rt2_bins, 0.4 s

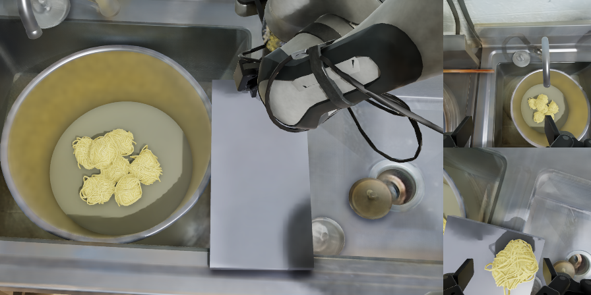R 442 -96 52, 7 2 -100, 27 -96 0, 88. L 350 355 385, 46 0 -89, -3 -100 -2, 90. Camera -39 -14 950, 38 1 -92, 3 -100 0

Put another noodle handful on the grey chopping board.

0 107 162 151 125 125 130 4 128 128 128 128 128 128 0
